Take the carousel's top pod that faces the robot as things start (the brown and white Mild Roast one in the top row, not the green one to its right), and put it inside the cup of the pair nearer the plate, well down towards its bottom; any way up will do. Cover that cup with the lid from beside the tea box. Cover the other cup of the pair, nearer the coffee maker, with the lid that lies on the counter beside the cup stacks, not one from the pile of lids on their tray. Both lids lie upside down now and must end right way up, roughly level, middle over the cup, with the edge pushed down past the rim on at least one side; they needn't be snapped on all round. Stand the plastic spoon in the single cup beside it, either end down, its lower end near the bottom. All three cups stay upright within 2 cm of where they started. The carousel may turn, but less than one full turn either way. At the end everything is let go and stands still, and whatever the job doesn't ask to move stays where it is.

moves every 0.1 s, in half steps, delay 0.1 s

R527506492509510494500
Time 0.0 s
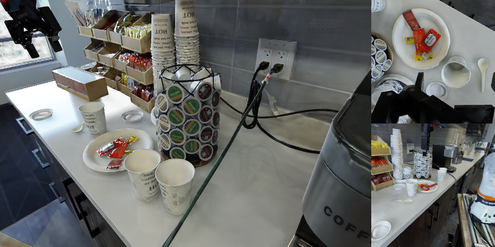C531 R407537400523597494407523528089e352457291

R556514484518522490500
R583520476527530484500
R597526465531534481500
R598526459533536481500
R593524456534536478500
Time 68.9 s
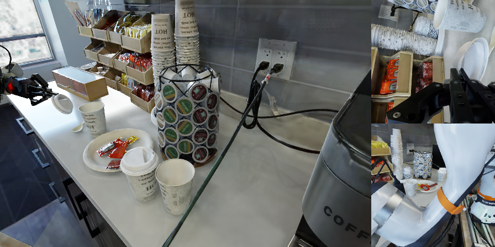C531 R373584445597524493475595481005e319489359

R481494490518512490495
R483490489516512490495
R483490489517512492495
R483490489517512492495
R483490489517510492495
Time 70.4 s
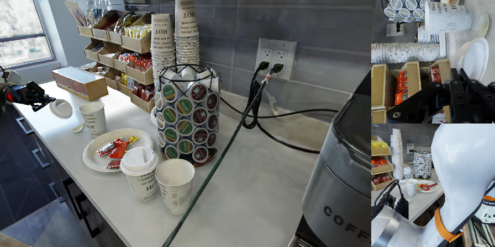C531 R369589444598517489484599503005e312499362

R501494496
R504498497
hold
hold
hold
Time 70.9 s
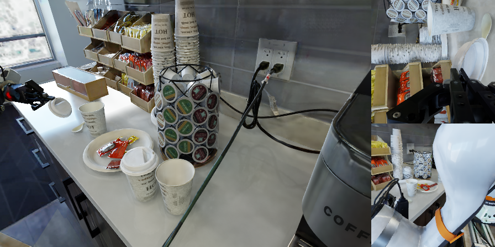C531 R369588444598516489484599503005e312498361

hold
R502502498
R502502498
R502504498
hold
hold
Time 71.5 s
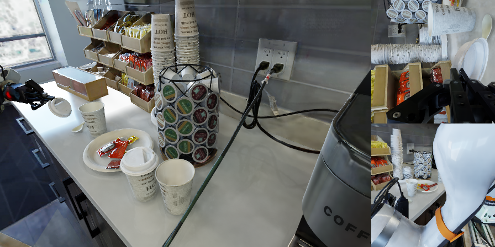C531 R369587444598517489484599502005e312498361

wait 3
R498512502
R501522504
R501532504
R503538505
R504544509
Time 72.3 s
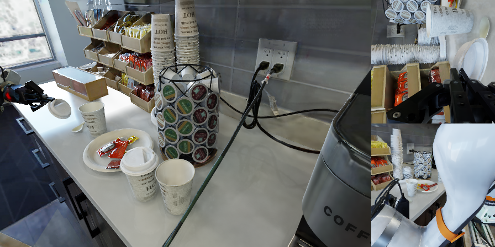C531 R369589443598517488483598501005e312498361

R504548511
R505540513
R503530514
R501522516504500497517
R499518516504500499517
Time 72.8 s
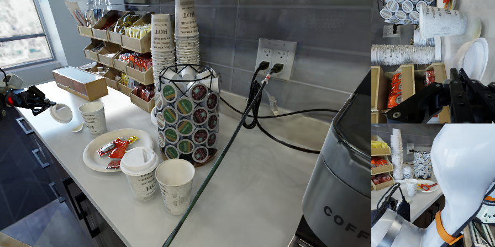C531 R369593442598518488482598500006e312500362

R499516516506500499517
R500516518506500499507
R499514516
R501512512
R500508508
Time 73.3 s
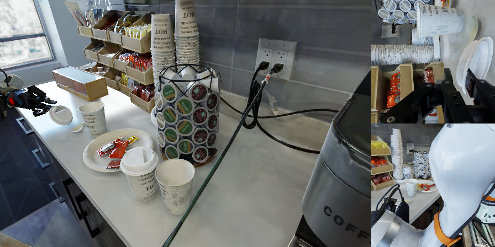C531 R369595444598518488482598502023e312502363

R499502504
hold
R500494498
R502494498
R485512497501500514500
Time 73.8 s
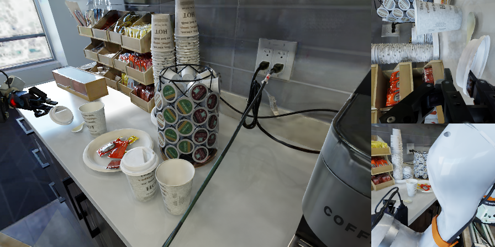C531 R369596445598518489483598502023e312503364

R469530500502500528500
R459540500503500542500
R455540499504500550500
R456528497504500556500
R458518493502500559500
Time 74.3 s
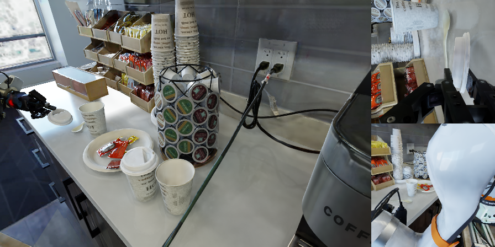C531 R363603447593535490466594506023e314500364

R458500484501498561500
R457486480501498561500
R470476474499496562500
R481470469499496562500
R499472465501494561500
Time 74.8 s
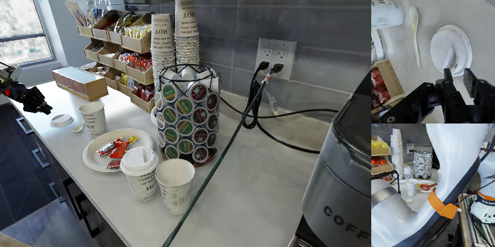C531 R356604450576565492436576511023e324488361

R510474461501494561500
R520482457501494561540
R521488455501494561540
R523496456500492559540
R523502456502492559540
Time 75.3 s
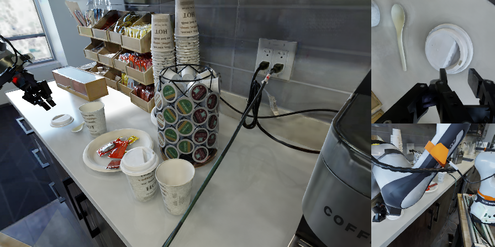C531 R360600450548588495414548514039e339474356

R522504459503492554540
R516504462504492548536
R511502463502492540527
R499502465502490528518
R495502468501490524508
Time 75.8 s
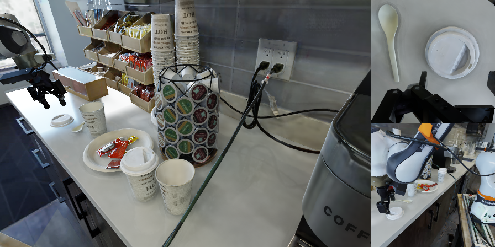C531 R367600448520598498403520515085e351468352

R496502470501490524500
R500504471502492528500
R506502472502492528500
R506502472503492522500
R501500473501492514500
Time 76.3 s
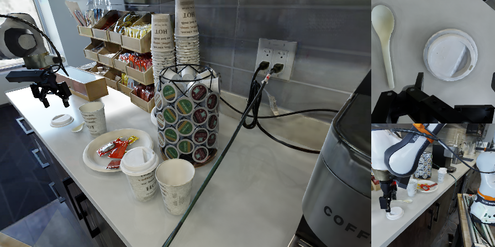C531 R368601448504600499401505515089e355467351

R490500473502492508500
R484500475501492504500
R484500475501492504500
R487500476500492502500
R491500477500494502500
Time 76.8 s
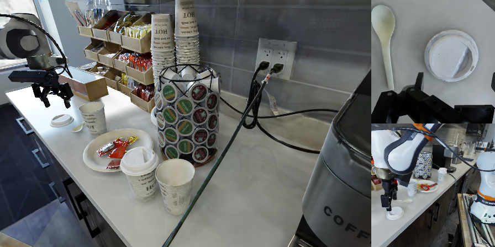C531 R369601447501600500401501514089e357467351

R497498484
R500498492
hold
hold
R503502504
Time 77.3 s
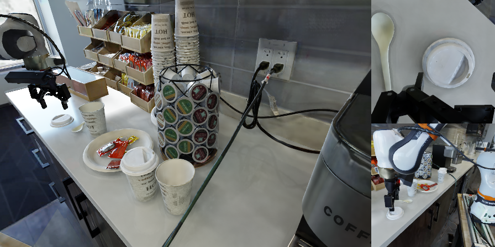C531 R367601444500600500401500511089e357466349

R503502504
R503502504
R503502504
R501502504
R501502504
R501502504
R501502504
R503530505
R506558509
R506572509
R506578507
R504568507
R502556508
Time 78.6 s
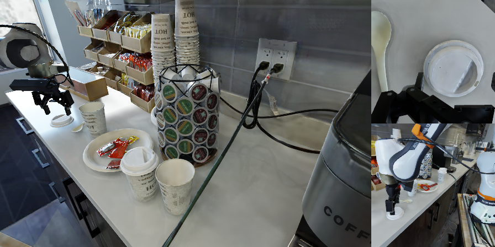C531 R369609444500600500401500512089e356468353

R500534510
R499518513
R499508513
R499504513
R498504511
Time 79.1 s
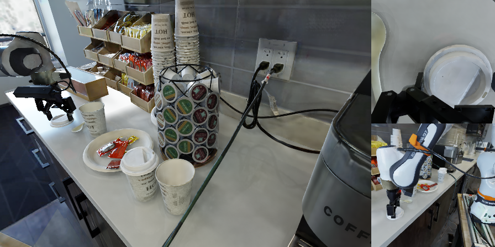C531 R369614444501600500401501511089e356471357

R498504509
R498504509498500502460
R499504506498500500460
R500504502498500500460
R499504496498500500460
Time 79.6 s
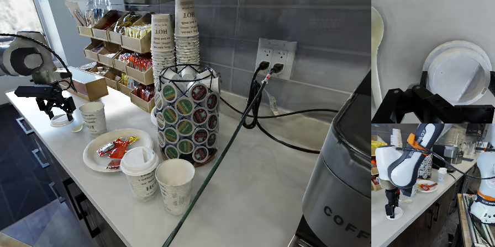C531 R369614446500600501401500512079e356472358

R499504494498500500460
R499504494498500500460
R499504494
R499504494
R499504494
R499504494
R498484492
R500464492
R503442475498498500490
R508420460
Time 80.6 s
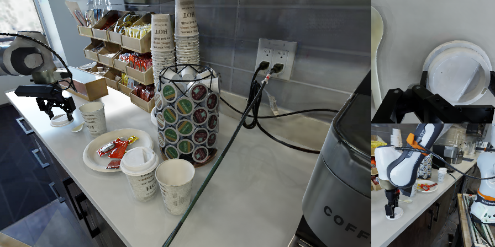C531 R368614445500600500401500511079e356471357

R517402445502494500490
R524392430504494497490
R529392416504492497490
R530396410504492499490
R534404407504494499490
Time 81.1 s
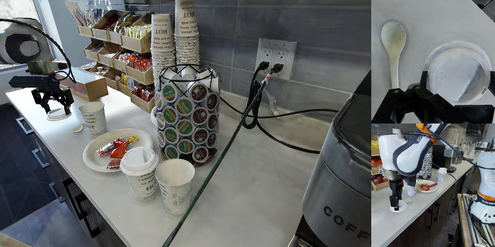C531 R373601437500600498400500508079e360464345

R536410407504494499490
R541418405504492499490
R544424407504492501490
R548428408504492501490
R552432409506492501490
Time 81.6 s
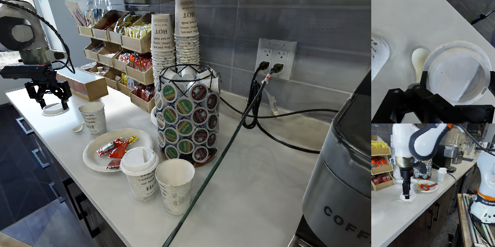C531 R380591425500600497400500505079e365458330

R557436410506492501490
R557440412506492501490
R557444412506492501490
R558448414506492501490e519498375
R558452416508492500490e513502379
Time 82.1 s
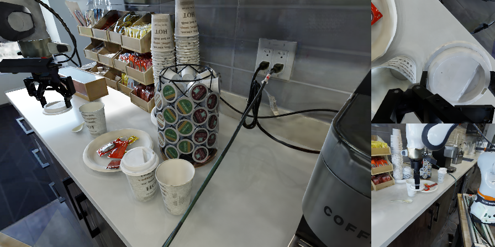C531 R392583412500600497400500501079e370455314

R560454418508492498490
R561456420508492498490
R561458420508492498490
R561462422508492498490
R563466421508492498490
